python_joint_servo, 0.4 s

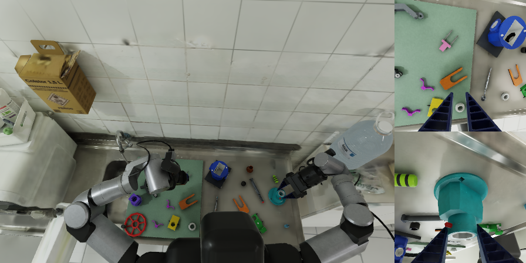R joints -66 -88 76 -70 -135 85 -33, 297 -368 64, -19 47 -86, -92 -38 -1, 40. L joints -90 78 -48 -122 106 88 17, 327 132 229, 21 -22 -95, 0 -98 22, 20. Camera 58 50 1170, 48 0 -88, -2 -100 -1
right.servo_j([-1.146, -1.536, 1.329, -1.229, -2.364, 1.480, -0.579])
right.gripper.move(0.040)
left.servo_j([-1.563, 1.366, -0.832, -2.135, 1.850, 1.535, 0.291])
left.gripper.move(0.020)

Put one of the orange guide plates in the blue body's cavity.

right.servo_j([-1.143, -1.538, 1.332, -1.230, -2.364, 1.478, -0.582])
right.gripper.move(0.051)
